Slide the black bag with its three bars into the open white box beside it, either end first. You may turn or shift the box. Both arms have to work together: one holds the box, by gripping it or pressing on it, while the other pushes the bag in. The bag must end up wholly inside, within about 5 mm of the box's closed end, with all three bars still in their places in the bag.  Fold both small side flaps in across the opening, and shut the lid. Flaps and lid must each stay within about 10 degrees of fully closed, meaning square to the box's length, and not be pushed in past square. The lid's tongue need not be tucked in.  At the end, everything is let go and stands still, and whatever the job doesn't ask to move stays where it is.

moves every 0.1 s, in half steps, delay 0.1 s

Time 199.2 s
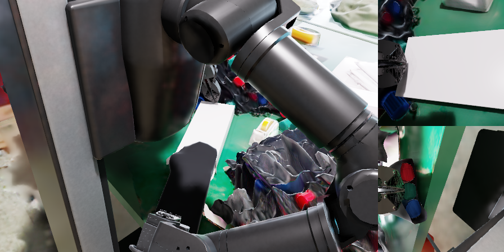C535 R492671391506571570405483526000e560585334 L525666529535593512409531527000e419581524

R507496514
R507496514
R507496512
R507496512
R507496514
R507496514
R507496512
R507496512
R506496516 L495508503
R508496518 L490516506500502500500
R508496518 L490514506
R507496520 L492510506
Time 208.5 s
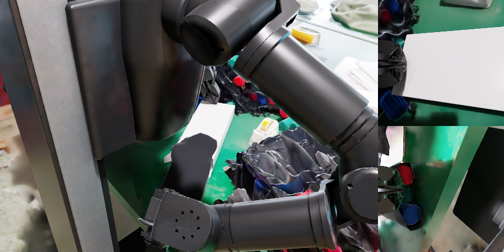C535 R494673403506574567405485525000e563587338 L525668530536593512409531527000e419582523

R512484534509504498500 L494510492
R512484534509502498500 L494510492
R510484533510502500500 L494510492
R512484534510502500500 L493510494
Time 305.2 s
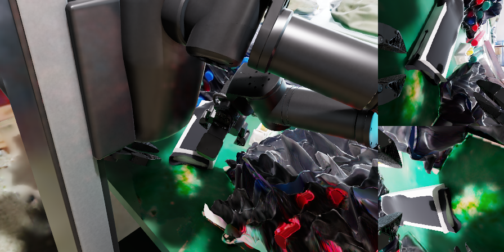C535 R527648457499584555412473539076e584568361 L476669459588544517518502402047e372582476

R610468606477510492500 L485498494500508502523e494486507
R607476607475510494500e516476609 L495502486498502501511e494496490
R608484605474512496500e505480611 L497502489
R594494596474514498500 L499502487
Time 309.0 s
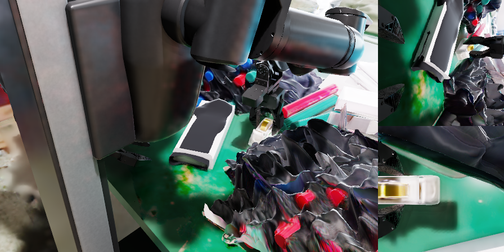C535 R563675492507599509419500558050e574570416 L474668458589544514515501401070e371578480

R498492500500502500490
R496492501500510500490
R491494504500516500490
R485498502500518500490
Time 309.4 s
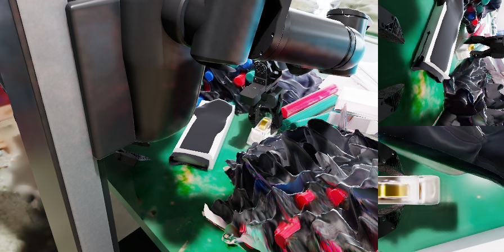C535 R562674492507599508422500563050e575571416 L474668458589544514515501401070e371578480

R485500502500520500490
R487502501500518500490
R487502501500514500490
R492504500500508500490
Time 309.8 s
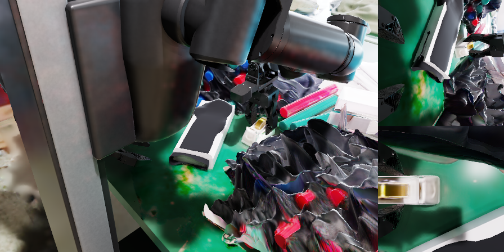C535 R559674492508599507431500572050e574573415 L474668458589544514515501401070e371578480

R496504499
hold
R502502500
R502502500500502500523
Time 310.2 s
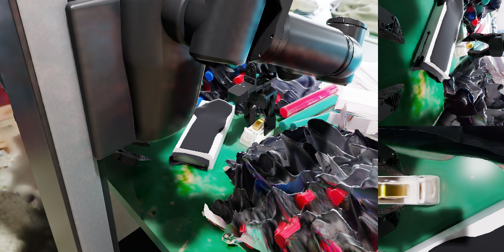C535 R558675492508599507432500573050e574574414 L474668458589544514515501401070e371578480

R502500500500502500523
R502500500500502498518
R502500499500500498507
hold
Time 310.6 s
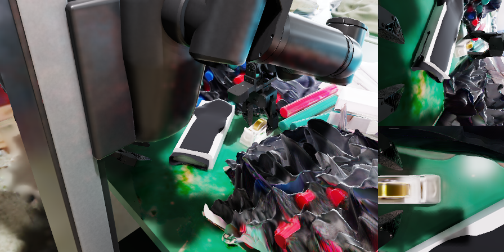C535 R558675493508599508432500574071e574574414 L474668458589544514515501401070e371578480

hold
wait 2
R500484500
R499468498
R498438501
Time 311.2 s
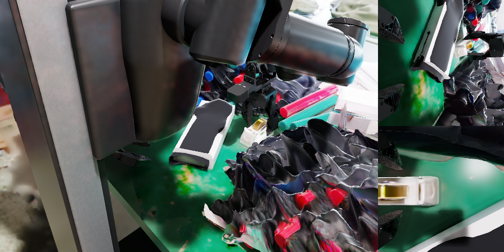C535 R558672491508599507432501573071e575573413 L474668458589544514515501401070e371578480

R496416501
R492404500e522480477
R491402496e520482476
R488424497
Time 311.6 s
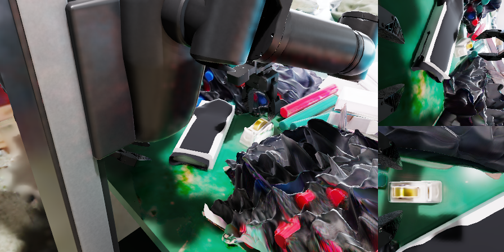C535 R556655490508599506432501574071e579569410 L474668458589544514515501401070e371578480

R492444500
R498470501
R501488502
R502496500
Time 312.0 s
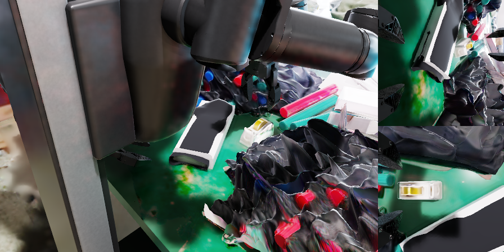C535 R555648489508599507432500573071e580567408 L474668458589544514515501401070e371578480

hold
hold
hold
hold
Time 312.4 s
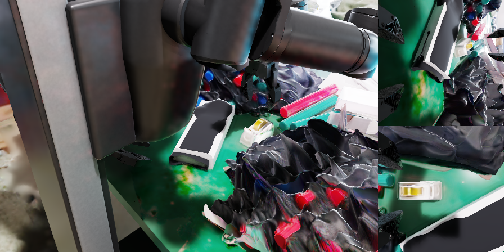C535 R555648489508599507432500574071e580567408 L474668458589544514515501401070e371578480

hold
hold
hold
hold
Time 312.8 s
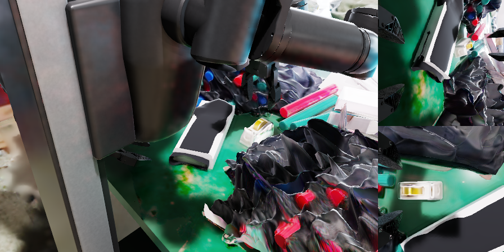C535 R555648489508599507432500574071e580567408 L474668458589544514515501401070e371578480

hold
hold
hold
hold
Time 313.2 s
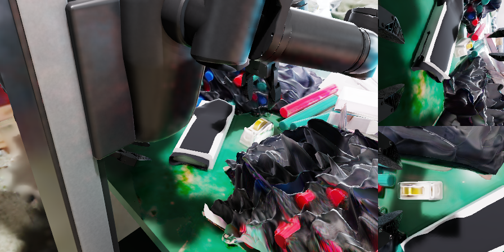C535 R555648489508599507432500574071e580567408 L474668458589544514515501401070e371578480

done
